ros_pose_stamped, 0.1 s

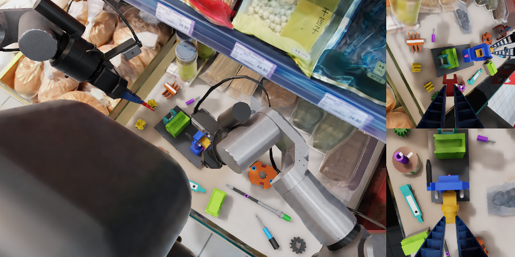R 320 -53 106, 5 25 -97, 98 -19 0, 15. L 313 190 165, 21 -58 -78, -34 -80 50, 12. Camera 112 -112 886, 28 18 -94, 54 -84 0
right_pose: {position: {x: 0.3195, y: -0.0529, z: 0.1061}, orientation: {x: -0.765, y: -0.631, z: -0.099, w: 0.082}}
right_gripper: {position: 0.0150}
left_pose: {position: {x: 0.3125, y: 0.1903, z: 0.1646}, orientation: {x: 0.935, y: -0.134, z: 0.156, w: 0.289}}
left_gripper: {position: 0.0116}

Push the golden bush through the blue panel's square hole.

right_pose: {position: {x: 0.3217, y: -0.0421, z: 0.1061}, orientation: {x: -0.765, y: -0.631, z: -0.099, w: 0.082}}
right_gripper: {position: 0.0000}
left_pose: {position: {x: 0.3126, y: 0.1903, z: 0.1647}, orientation: {x: 0.935, y: -0.134, z: 0.155, w: 0.289}}
left_gripper: {position: 0.0000}
